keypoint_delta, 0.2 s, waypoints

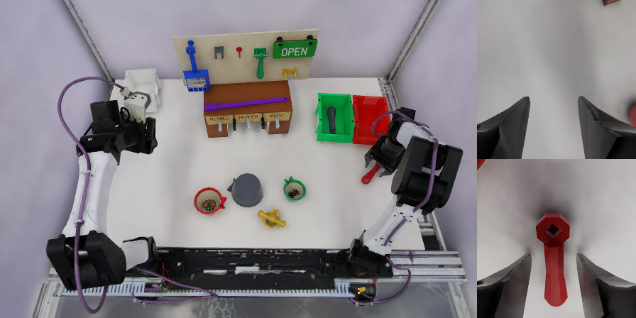R 444 939 481, 15 98 14, 70 -1 -71, 49. L -294 753 488, 19 71 68, 96 0 -28, 49. Camera 957, -2 87 49, 100 3 0

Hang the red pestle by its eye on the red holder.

R500500500530500470470500530 L500500500504500499496500501
